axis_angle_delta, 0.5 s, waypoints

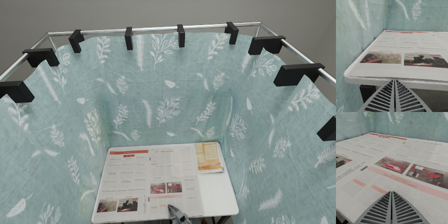R 319 42 17, 75 44 -49, 51 -86 0, 0. L 226 418 18, 92 5 -39, 6 -100 0, 0. Camera -44 45 1291, 70 -3 -71, -6 -100 -2

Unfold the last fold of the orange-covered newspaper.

right position: -0.2 -0.3 2.1; rotation: 0.27 -0.96 -0.08 0.8
left position: -0.3 -0.6 2.7; rotation: 0.07 -0.83 -0.56 2.4; gripper: 2.2
